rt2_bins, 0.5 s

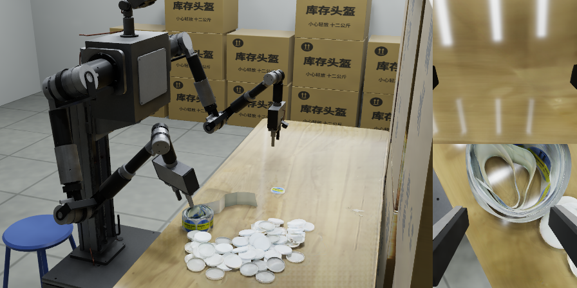R 335 -286 116, 10 36 -93, 91 -41 -7, 50. L 466 422 105, -1 1 -100, 1 -100 -1, 82. Camera 953 -1675 868, -32 88 -34, 94 34 0

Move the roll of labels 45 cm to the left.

0 113 162 130 143 107 200 129 128 128 128 128 128 128 0
